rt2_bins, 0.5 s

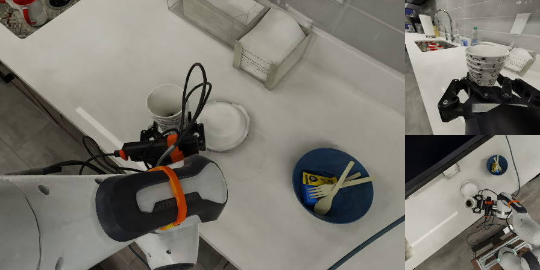R 538 48 99, 61 74 -27, 78 -62 8, 76. Camera 340 -264 731, 31 33 -89, 72 -69 0

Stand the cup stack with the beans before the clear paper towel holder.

0 128 129 129 129 128 128 37
